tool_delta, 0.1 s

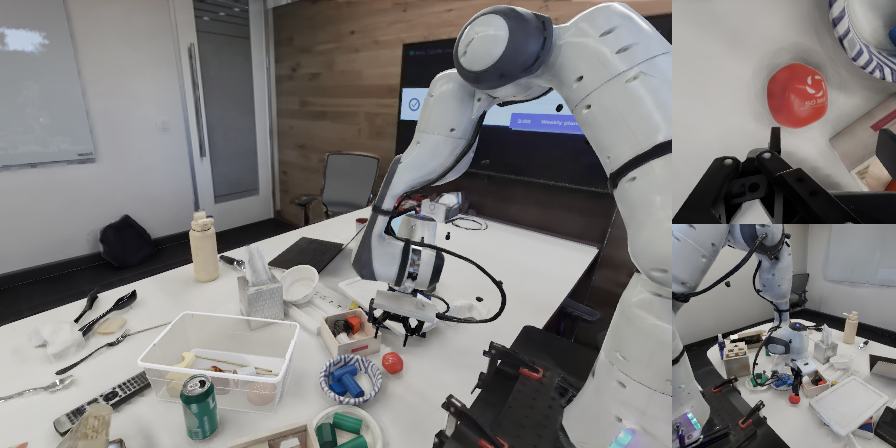R 157 575 711, -11 99 3, -96 -11 25, 70. Camera 657, 1 35 94, 100 -3 0

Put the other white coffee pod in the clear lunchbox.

R491548474497507458499
